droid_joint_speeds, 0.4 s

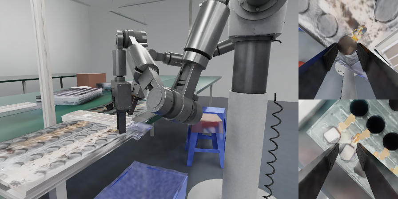R joints 157 -116 -130 -33 28 75 -2, 545 138 21, 27 28 -92, 71 -71 0, 38. L joints -107 -73 121 -120 -28 123 -87, 412 413 34, 0 1 -100, 69 -72 0, 39. Camera 30 966 266, 43 -88 -18, -90 -43 -1

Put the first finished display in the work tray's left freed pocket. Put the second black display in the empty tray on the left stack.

[0.00, 0.00, 0.02, 0.00, -0.01, 0.00, -0.04, 0.45, 0.00, 0.00, 0.00, 0.00, 0.00, 0.00, 0.00, 0.45]
